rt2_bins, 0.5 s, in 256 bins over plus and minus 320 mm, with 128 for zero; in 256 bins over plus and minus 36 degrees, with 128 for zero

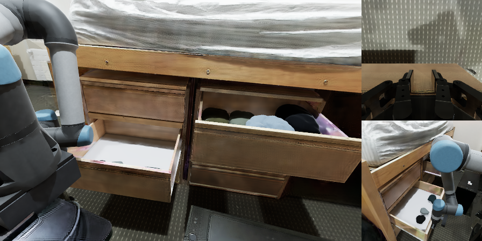R 266 322 -763, 0 0 -100, -21 98 0, 31. Camera -135 -374 -128, 83 28 -49, 34 -94 4

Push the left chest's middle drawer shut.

0 139 129 128 130 114 128 163
